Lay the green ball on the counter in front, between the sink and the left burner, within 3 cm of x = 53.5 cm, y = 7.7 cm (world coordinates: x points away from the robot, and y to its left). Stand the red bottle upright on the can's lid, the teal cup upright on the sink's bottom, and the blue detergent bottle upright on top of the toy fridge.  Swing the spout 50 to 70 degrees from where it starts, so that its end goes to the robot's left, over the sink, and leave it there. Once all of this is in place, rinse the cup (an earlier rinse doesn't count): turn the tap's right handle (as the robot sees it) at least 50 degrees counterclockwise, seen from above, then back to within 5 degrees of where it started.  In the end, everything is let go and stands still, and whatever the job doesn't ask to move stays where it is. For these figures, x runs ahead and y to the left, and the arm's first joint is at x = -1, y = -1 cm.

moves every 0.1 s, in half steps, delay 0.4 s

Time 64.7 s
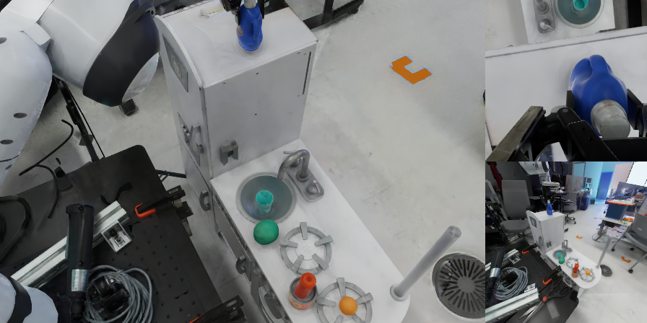C558 R503672445504599484407498463048e450588348

R505508517
R505504517503498497490
R505502517503498497490
R503502518503498497490
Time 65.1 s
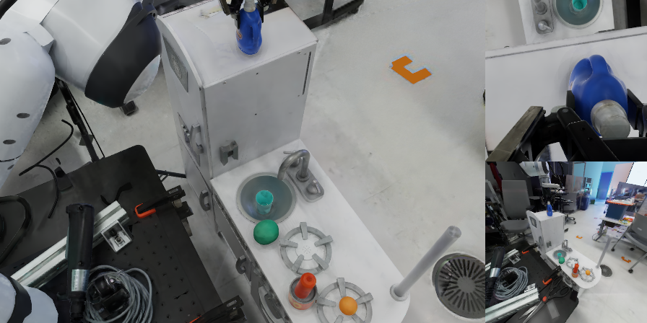C558 R502674445504599484407498463048e451588348

R503502518503498497490
R503502516503498497535
R501502512501498498535
R500502506502498499535
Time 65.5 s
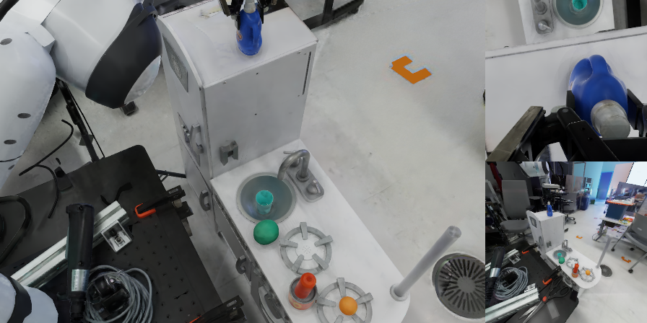C558 R503674445504599484407498463048e450589348

R501500502501498502527
R500500500501498502517
R499500498501500502509
hold
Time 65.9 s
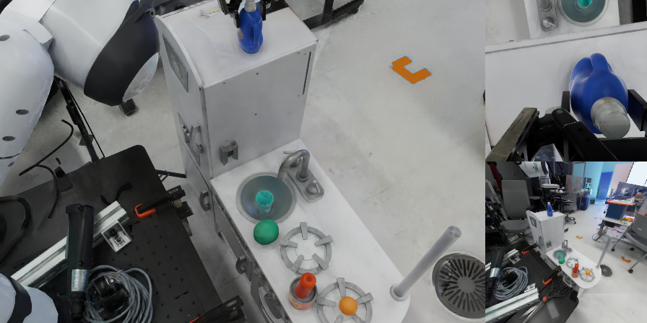C558 R503674447507599485407500462066e450589349

hold
hold
hold
hold
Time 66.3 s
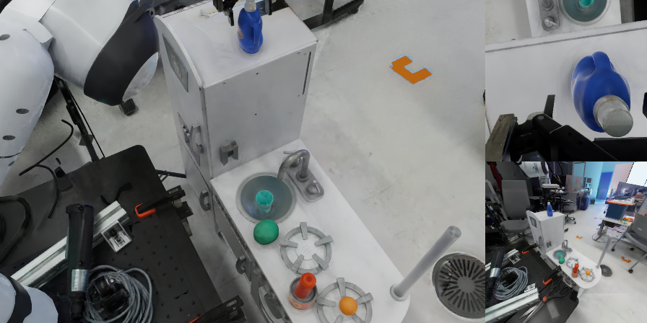C558 R503674447507599485407501462083e450589349

hold
hold
hold
hold
hold
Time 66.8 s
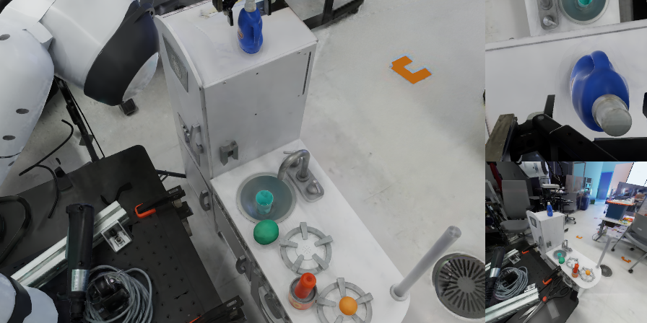C558 R503674447506599485407500462083e450589349

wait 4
R499476498
R499452498
R514426471502500499500
R527408442506500498500
R544422402508500498495
R555444367510500497495
R560480349513502496493
R556504342515502496500
R549542353515500494494
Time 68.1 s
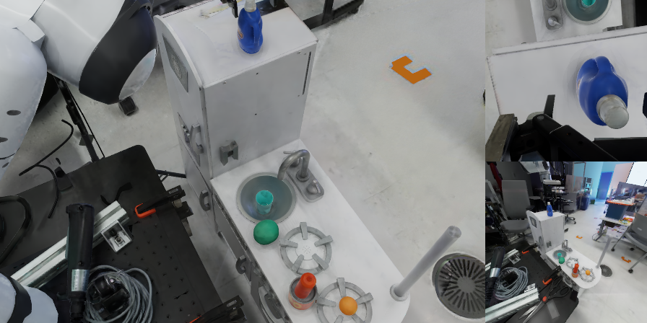C558 R508664444506599489407502463082e450583343

R543566367515500494500
R533598397515500494492
R529618421515500494500
R527630442515500494493
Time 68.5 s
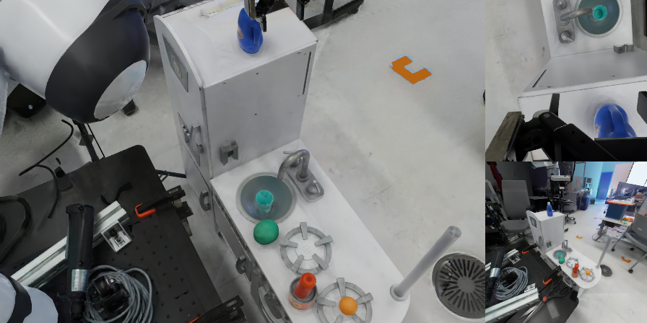C558 R522663424508600498407507465075e453571329

R531636458515500494500
R537640469515498494493
R542644473515498494500
R545646476515498494494
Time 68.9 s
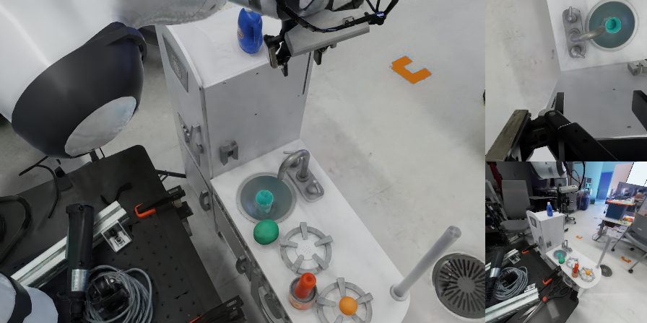C558 R530679410510599507406512467067e456569320

R548646478515498494500
R548646480517498493492
R551646483517498493500
R555646488517498493494
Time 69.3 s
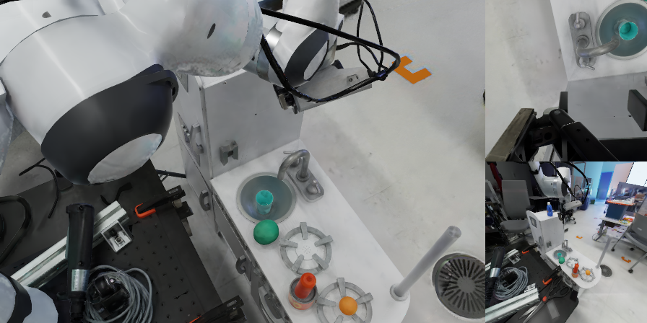C558 R536700404512598514406516469060e463576318

R556648492517498493500
R550652500517498493494
R545656504514498492500
R536652510510496493494
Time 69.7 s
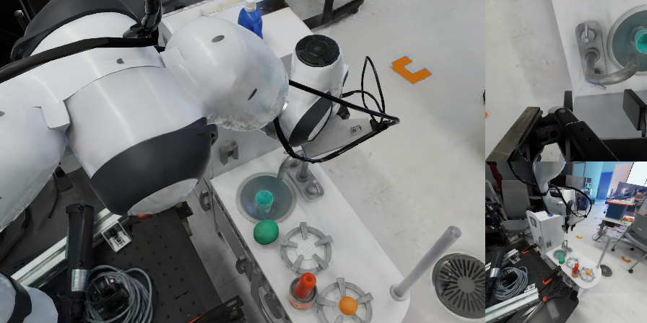C558 R542722398514597522406520472052e471590317

R530648516507496494500
R525626522505496494500
R521608523502498493500
R520578525502498493500
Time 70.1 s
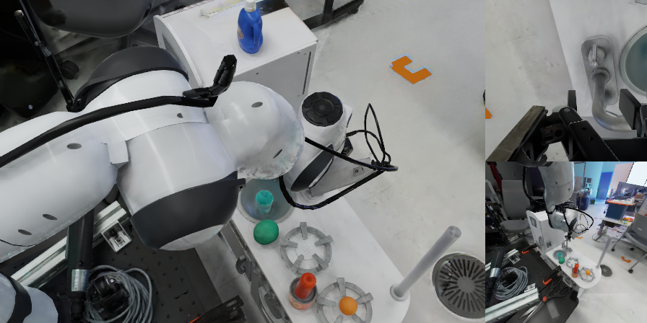C558 R547744394516595527406523473045e478607317

R518558526500498494500
R515534525500496494500
R514518521500496494500
R511510518498496494500
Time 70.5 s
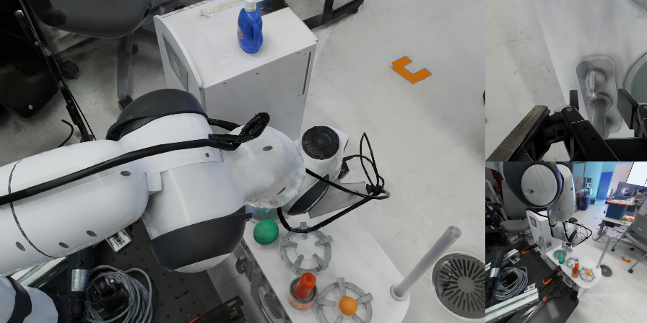C558 R548761394515595529406523474042e480622318

R507506517
R504504515
R503506516
R501506512
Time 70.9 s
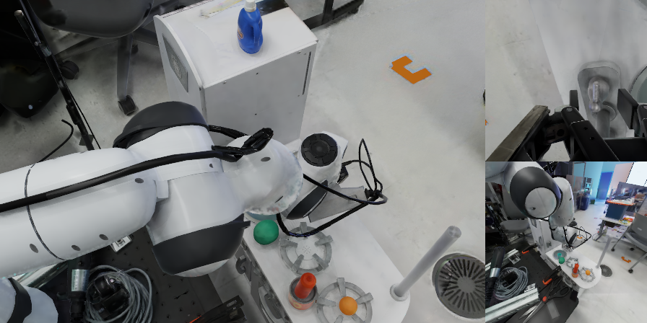C558 R549764395516594529407524474042e479628319

R502506506
R502504501
hold
hold
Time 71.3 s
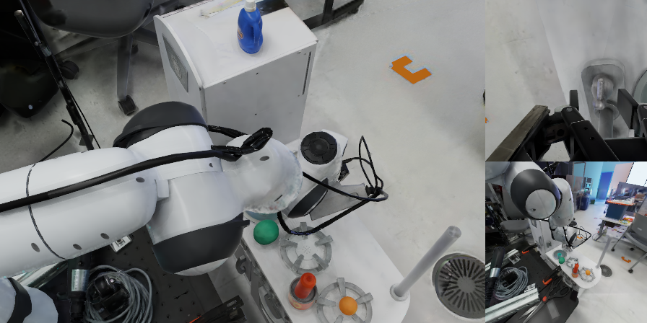C558 R550764397517594529408526472042e479628319

hold
hold
hold
hold
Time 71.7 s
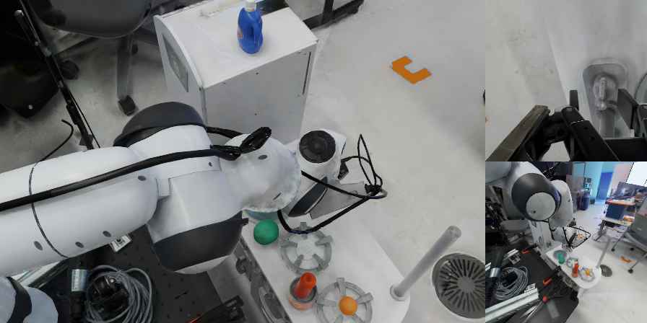C558 R550765397518594529408526472042e479630320

hold
hold
R498518501
R496536501
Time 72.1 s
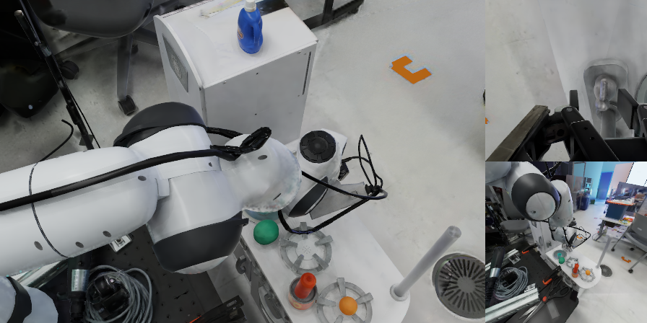C558 R550765397518594529407526472042e479630320

R497548503
R499554504501498498500
R504542505
R508526506
R510512505
R510504505
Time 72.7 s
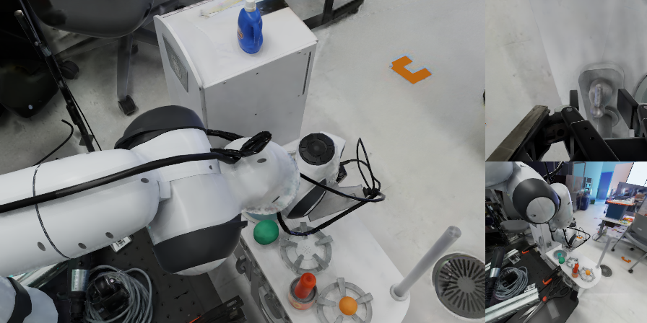C558 R549770396517595528407525473042e478633320

R507502504
R505502503
R501502502
R501502502
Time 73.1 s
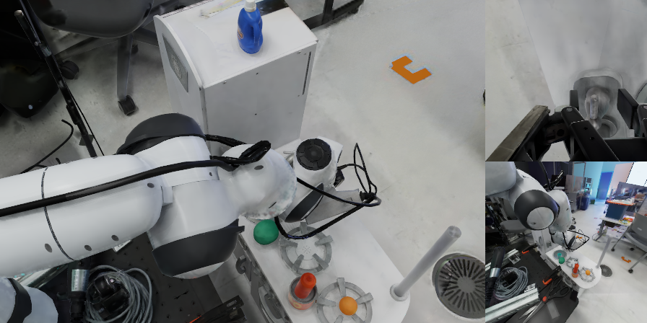C558 R549773397517594528407525473042e478637321

hold
R501500504501494498492
R503498503499488498492
R505498503496478495485
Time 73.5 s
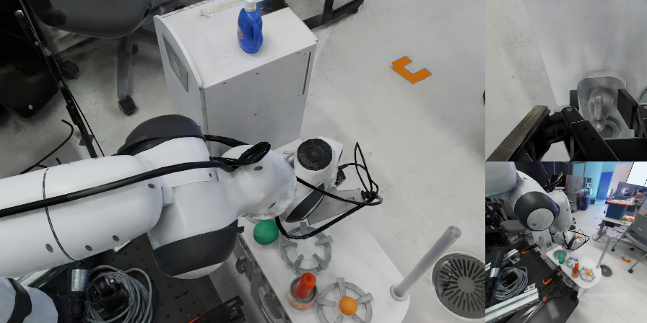C558 R550773397518594528408526471042e478637321

R506498505495468491491
R506500505493462490489
R506500505493458490500
R507500502493458492500
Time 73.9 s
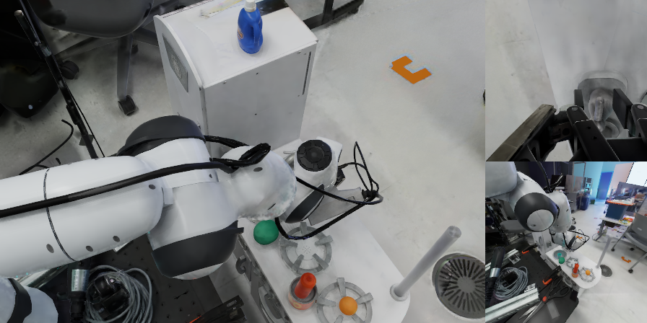C558 R550773397518594529410528466031e477638321

R509500502493456492500
R509498502491456490500
R509498504491456490500e500512494
R508498506491458490500
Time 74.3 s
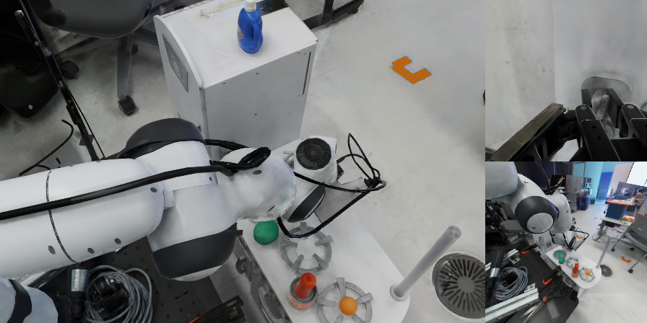C558 R551773398519594529422533447020e477640321

R507498508491458490500
R505498511491458490500
R505498511491456490500
R505498511493456490500
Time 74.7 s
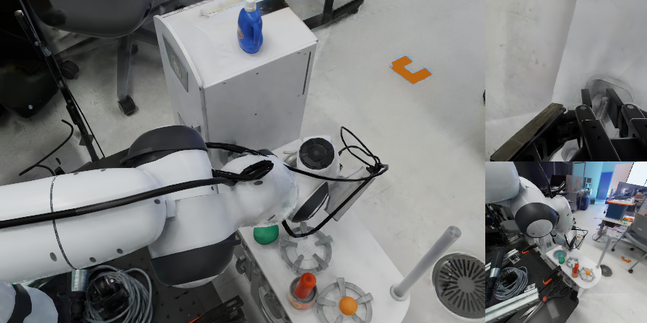C558 R553773399519594529439535429020e477642319

R505498511493456490500
R505498509493456492500
R504498507491458492500
R505496509493458490500e497506503
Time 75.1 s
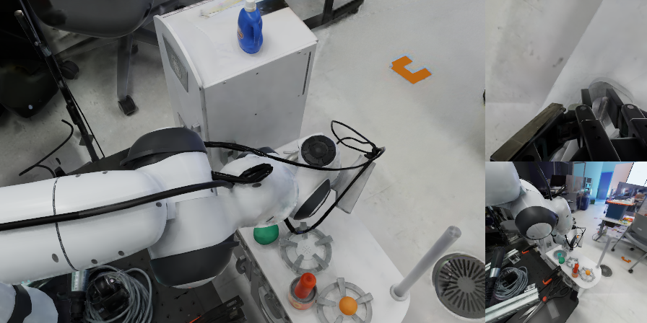C558 R553773400519594529459534415020e477643320

R503496510493456490500e497504505
R501496510493464492500
R499496511494472493500
R499496511498484499500
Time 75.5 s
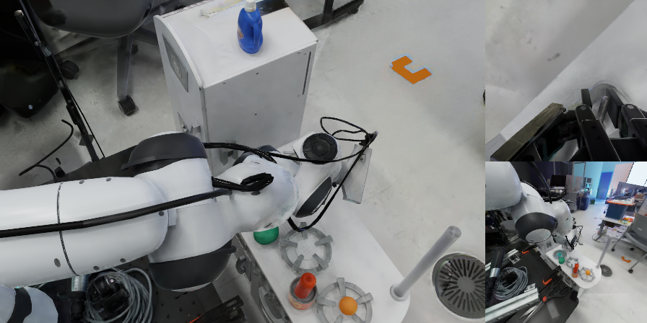C558 R554773402519594529482532407020e476645319

R498496507498492501500
R498496507
R497496505
R497496505
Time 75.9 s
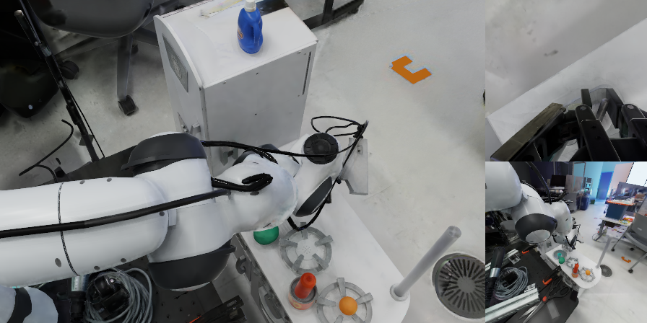C558 R554773402519594529500530405020e476646320

R497496505
R497496505
R497496505
R499498502
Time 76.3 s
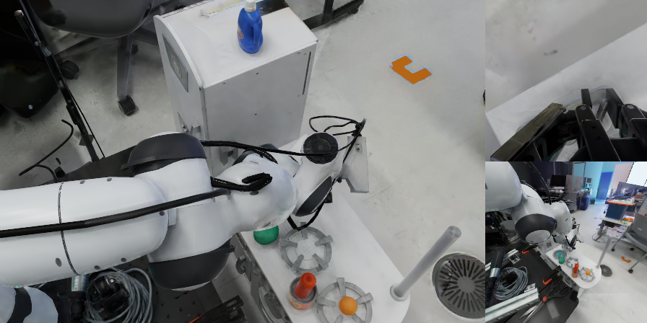C558 R554773402519594529501530405020e476646320

hold
hold
hold
hold
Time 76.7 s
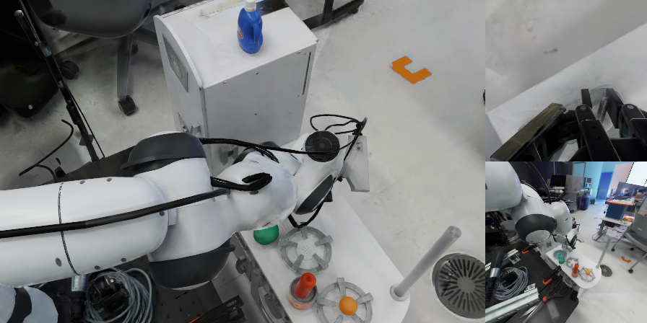C558 R554773403518594529501530404020e476646320

R499500498501508504500
R499500496504518505500
R500500492505530509500
R499500490507540510500
R498500486508544512500
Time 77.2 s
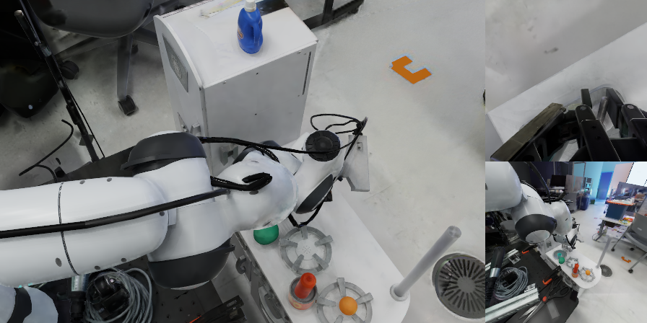C558 R554773403517594529500530405020e476646320

R497500484508546512500
R496496485508548512500e503470512
R494494485508548512500e504466513
R491492484505548511500
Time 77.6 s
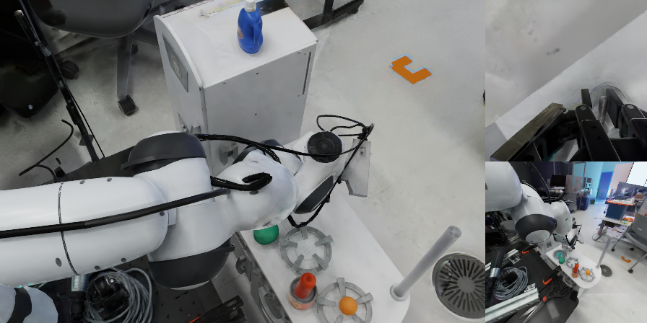C558 R554773402516594530483532407020e476646320

R491488482505546511500
R491486478506548513500
R491488476506548513500
R490488474506548513500
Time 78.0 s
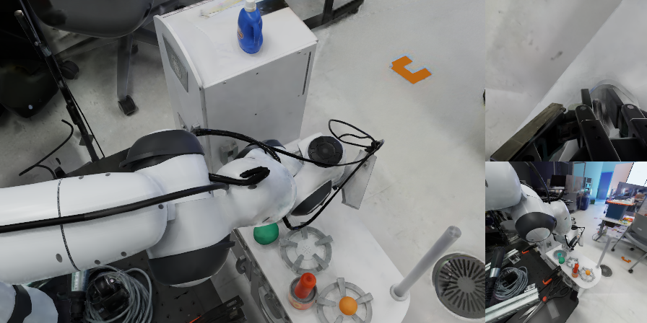C558 R554774402516594530460534415020e476645322

R488488474506548513500
R486488475506548513500
R485488475506548513500
R483488476506548513500
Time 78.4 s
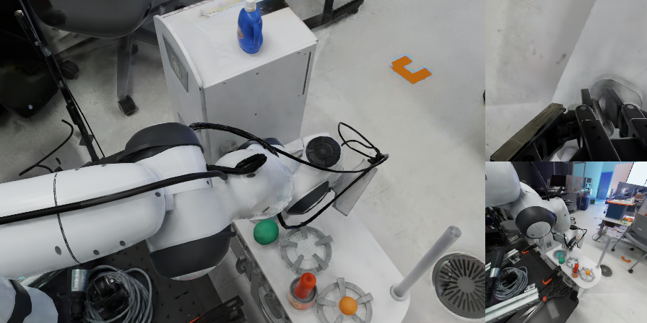C558 R553774401516594531439534428020e475643323

R481488478506550515500
R480488481504546513500
R480488483504544513500
R481488485503536510500
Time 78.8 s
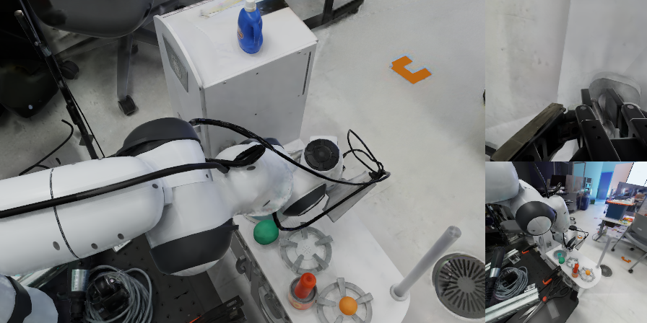C558 R553774400517594531423532445020e476641324

R483488486502530508500
R484486488501520504500
R486486489501512502500
R487486491500508500500
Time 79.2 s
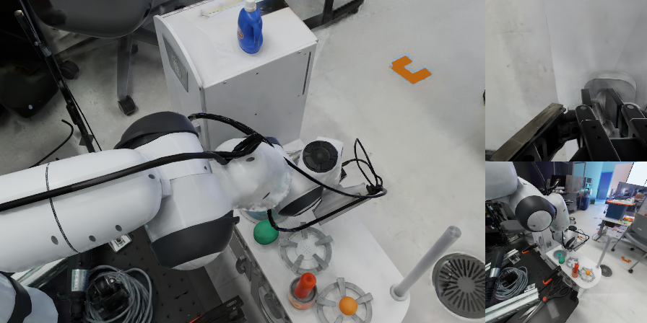C558 R552774398517594530411527464020e476640325

R489486491500506500500
R489486491
R489490491
R486496489
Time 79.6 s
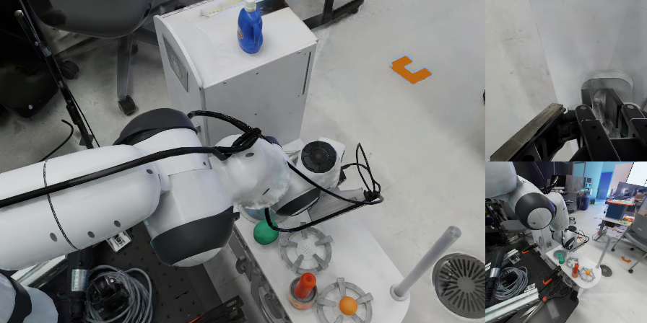C558 R551774398516594530408526470020e476638325

R488504489
R490508488
R497508490
R500506494
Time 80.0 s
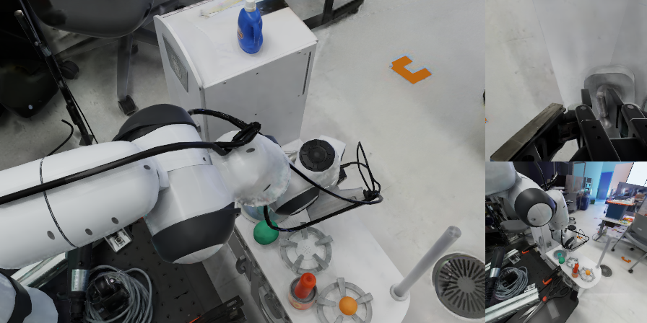C558 R551772398518594530408527472020e476636326

R502504499
hold
hold
hold
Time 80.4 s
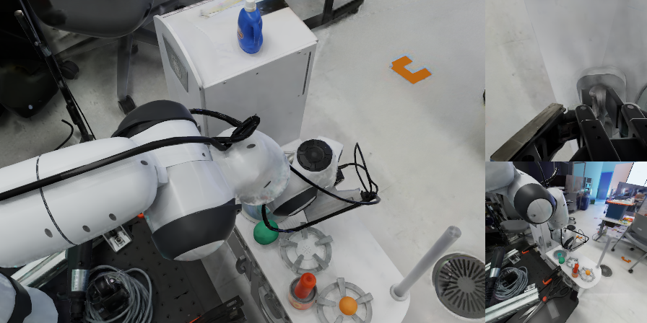C558 R549772397517594529408526472020e476635326

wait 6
R502502501500500500480
R502502501500500500480
R502502501500500500484
R501502502500500500492
R501502502500500500492
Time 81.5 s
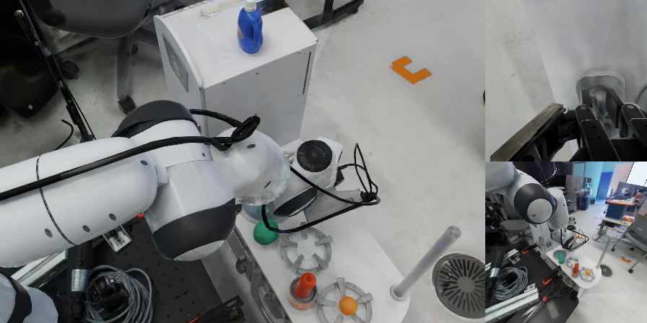C558 R549772397517594529408526472017e476635326

R502502501500500500492
R501502502
R502502501
R501502502
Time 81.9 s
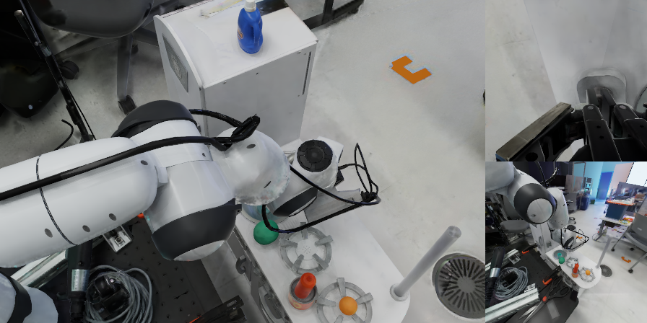C558 R550772397517594529408526472009e476635326

R502502501
R502502501500500500528
R502502501500500500528
R501502502500500500527
R498502501498500501517
R496500499498498501508
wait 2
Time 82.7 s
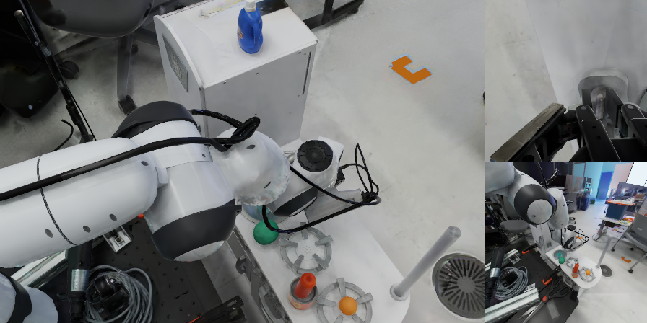C558 R550773397518594530408526472029e476635326

hold
hold
hold
hold
